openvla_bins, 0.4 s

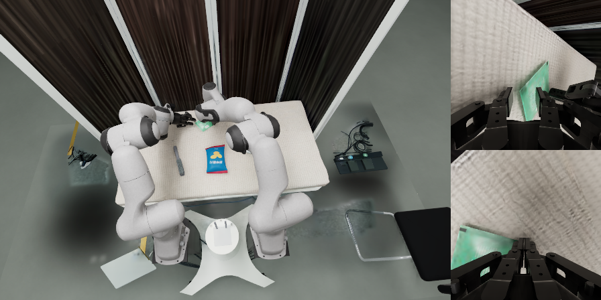R -75 -181 1467, 2 47 88, 85 45 -26, 1. L -216 -184 1455, 74 7 67, 59 -55 -59, 30. Camera 1235, -2 -46 -89

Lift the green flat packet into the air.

128 130 130 128 128 128 0 129 128 130 128 128 128 91
